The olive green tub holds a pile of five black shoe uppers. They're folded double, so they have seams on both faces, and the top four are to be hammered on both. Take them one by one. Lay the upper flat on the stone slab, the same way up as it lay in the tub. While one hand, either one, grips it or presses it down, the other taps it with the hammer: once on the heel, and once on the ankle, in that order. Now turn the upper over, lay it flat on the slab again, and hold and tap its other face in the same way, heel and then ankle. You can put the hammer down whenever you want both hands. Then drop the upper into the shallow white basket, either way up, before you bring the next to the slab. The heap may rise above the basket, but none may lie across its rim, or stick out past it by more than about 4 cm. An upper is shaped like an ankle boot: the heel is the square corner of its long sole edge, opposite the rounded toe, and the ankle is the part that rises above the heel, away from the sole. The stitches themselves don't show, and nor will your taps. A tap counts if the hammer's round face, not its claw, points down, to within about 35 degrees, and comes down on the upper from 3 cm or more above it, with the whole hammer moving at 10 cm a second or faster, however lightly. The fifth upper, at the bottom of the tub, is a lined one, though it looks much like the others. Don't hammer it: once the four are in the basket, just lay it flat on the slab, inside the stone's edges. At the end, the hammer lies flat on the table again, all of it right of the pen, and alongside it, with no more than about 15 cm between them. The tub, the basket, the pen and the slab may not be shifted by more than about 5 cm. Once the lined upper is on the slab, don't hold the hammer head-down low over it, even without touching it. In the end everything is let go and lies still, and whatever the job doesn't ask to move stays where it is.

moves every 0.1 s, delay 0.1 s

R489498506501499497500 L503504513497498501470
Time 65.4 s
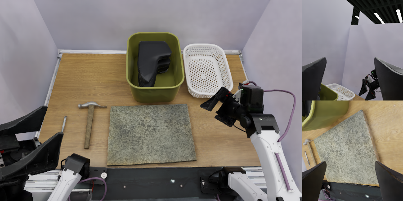C559 R563684354470567568577560476086 L446600298543424548562485423086

R478496513502497493500 L506507526494496503470
R468494519502496490500 L508511538491494504478
R467486527505498489500 L510514546490492505500
R471478533509501489500 L510516553488491506500
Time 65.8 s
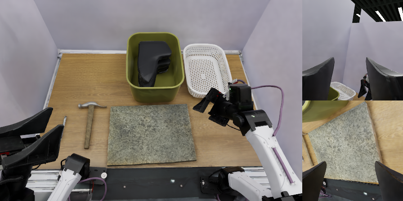C559 R554687354469572562582553480086 L447602302544426551563484424056

R472474535512502489500 L509518554488491506500
R471474536512502489500 L506518550488491505500
R470476536511502489500 L505519548489491505500
R470477536510501490500 L503521547489491505500
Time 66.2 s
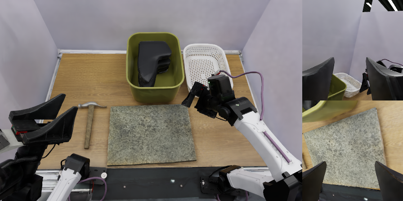C559 R544685360474574562589543486086 L450607315544435562569480430056

R470477534510501490500 L503522547489491506500
R470478533510501490500 L502524547489490506500
R469478531510500489500 L501525545488491506500
R469480529509500488500 L500527544488491506500
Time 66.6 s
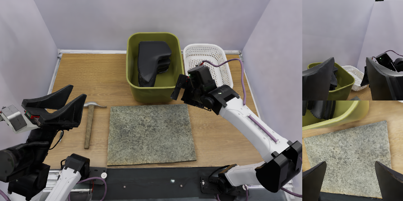C559 R533682368479573565594534491086 L451613327542444571575477438056

R470482527508499488500 L499528543489491506500
R471483526507499487500 L498531543488491507500
R472484525506498486500 L497532541488492507500
R473486525506498486500 L501530536489496506500
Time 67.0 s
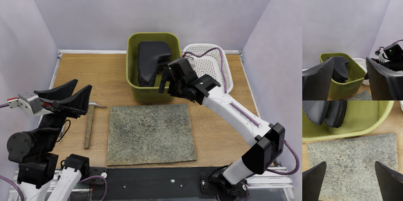C559 R521680376484572568597525496086 L450622340535455582583474450056

R474488525506498486500 L504531532489498506500
R476492525506498486500 L502532531489497506500
R477493527505498487500 L500532531490495507500
R479497529505498488500 L497534531490494507500
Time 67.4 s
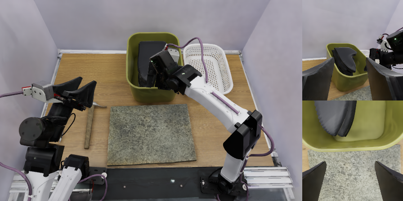C559 R510678384489571570599515501086 L450631350535467588586473456056

R482500530505499488500 L495537531489493507500
R487504528504499490500 L493537530489493507500
R490504525504499491500 L491536528489493507500
R493503521503500493500 L490537527489493507500
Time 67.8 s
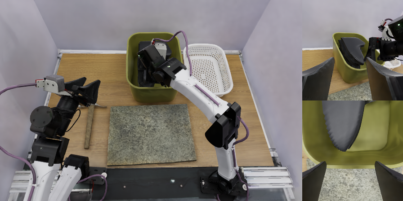C559 R503681393493570571600506504086 L450642358533479592589474463056

R496500519504500495500 L489538525489493507500
R498498517504501496500 L488540523489493508500
R500498515503501496500 L488540522489493508500
R499495515504501497500 L487540520489493508500
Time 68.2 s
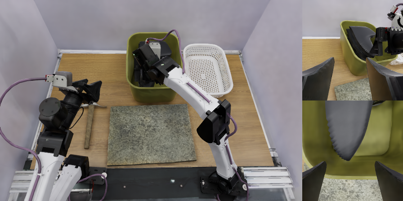C559 R500684397494570571600502506086 L448653365529492596592475470056

R500495514504501497500 L486541518489493508500
R503496509503501497500 L485541516489493508500
R504494508503502497500 L484542515489493508500
R505493507503502498500 L485541513489494507500
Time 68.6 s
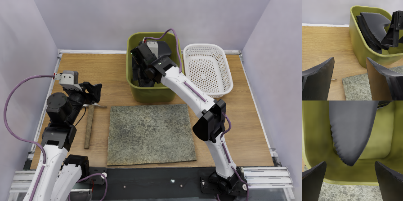C559 R498685399494570571600501507086 L445665370523506597595478478056

R505492506503502498500 L485542511489494507500
R506493505503502498500 L484541509489494507500
R506493505503502498500 L484540507489495508500
R505493505503502499500 L483539506489495508500
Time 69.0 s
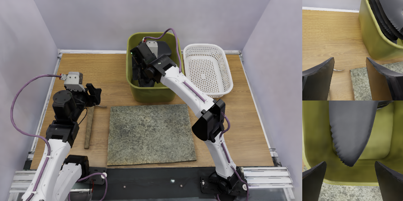C559 R498685399495570571600500507086 L441679373518520596597481486056

R504495505 L483540504489495508500
R503498503 L484542502488495508500
R502499502 L484542500488495508500
R501499502 L483540498489496507500
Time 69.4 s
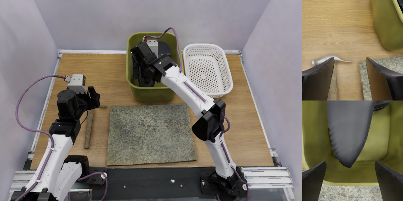C559 R499683400496568573600499506086 L438692374513533593599486492056

L482540496489496507500
L482540494489496507500
L484538493488497507500
L485535492489497507500
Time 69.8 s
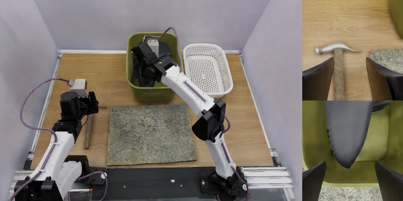C559 R499683401497568573600499505086 L433705373507546588600491497056

L485530492491497506500
L487526492492498506500
L490516495495498505500
L492511496496499504500
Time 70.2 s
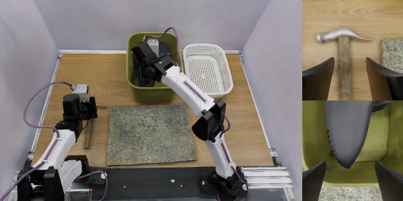C559 R499683401497568573600499505086 L430715370503557582600495500056

L493510496497499503500
L493512495497499503500
L493513494496499503500
L494511495497499503500
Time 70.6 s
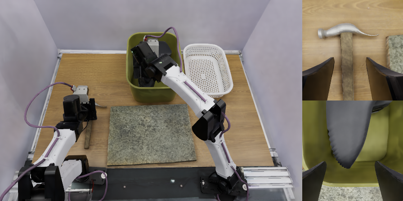C559 R499683401497568573600499505086 L429718368501560580600497501056

L493508497497499503500
L493509497497499503500
L494508497497499503500
L495506498
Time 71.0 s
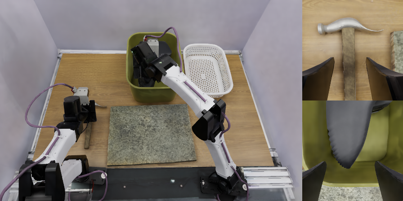C559 R499683401497568573600499505086 L428721367500563578600498501056

L496503499
L497501499
L497501499
L497501499
L497501499
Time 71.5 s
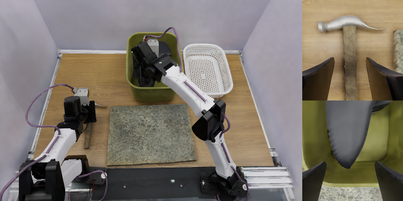C559 R499683401497568573600499505086 L427722367499564577600499502056

L498500500
hold
hold
hold
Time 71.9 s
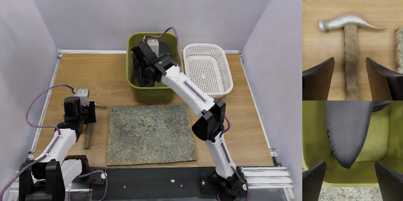C559 R499683401497568573600499505086 L427723367498564577600501502056

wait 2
L500502501
L501504502501499499500
L501506502
L501507503
L502507504
L502505505
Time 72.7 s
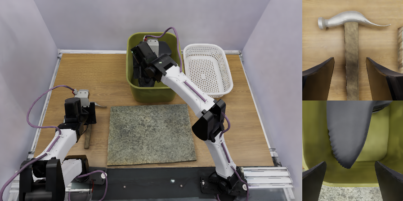C559 R499683401496568573600499506086 L426725366498565576600501502056

L502505505502499499500
L502505505503498499500
L502504505503499499500
L502505504
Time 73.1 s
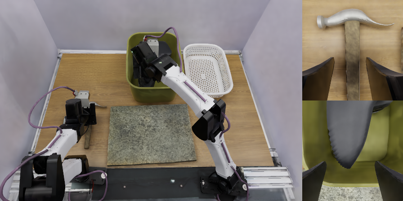C559 R499683401496568573600499506086 L426727366497565576600501503056

L503504505
L503503505
L503505504
L503505504
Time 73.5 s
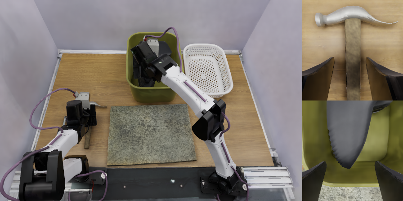C559 R499683401496568573600499506086 L426730366496565576600502504056

L503505504
L503504505
L503502505
L503502505
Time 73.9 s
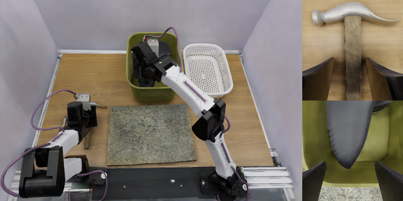C559 R499683401496568573600499506086 L426732366496565576600502503056

L503502504
L503503504
L503503504
L503504502
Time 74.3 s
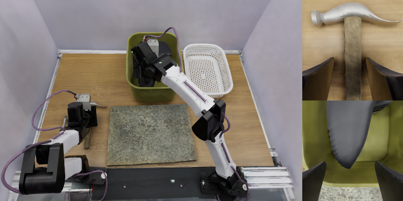C559 R499683401496568573600499506086 L426733367496564577600502504056

L503505501
L503505499
L503505498
L500500500500500500500
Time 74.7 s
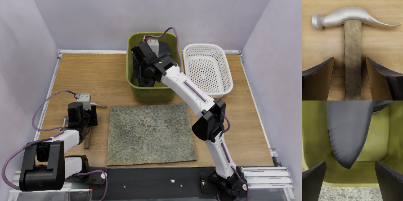C559 R499683401496568573600499506086 L426733368496562578600501504056

hold
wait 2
R497508509504501500500 L502499500
R493516517509503500500 L501499500
R494525521508503500500 L503498499
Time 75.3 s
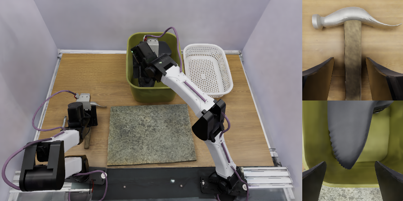C559 R498684402496567574600500505086 L426733368496562578600501504056

R498529519505503498500 L504498498499500499500
R500520520504502500500 L505498498
R502521520502502499500 L505499498498500498500
R506522516 L505499499
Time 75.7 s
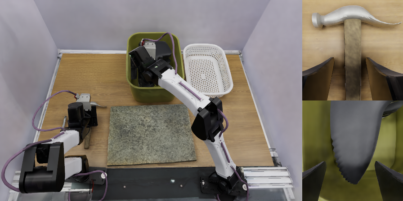C559 R496690406495564577600502505086 L426733367496562578600502504056

R507523515498502497500 L504498500
R505517513 L504498501
R503510513 L504498501
R503504510 L503498501
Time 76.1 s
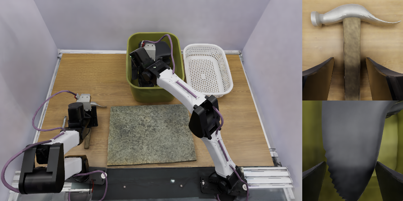C559 R496697411498565576600500503086 L426733367496563578600501504056

R503501508 L503498502
R503502508 L502498502
R503504509 L502498502
R504506509 L501498502
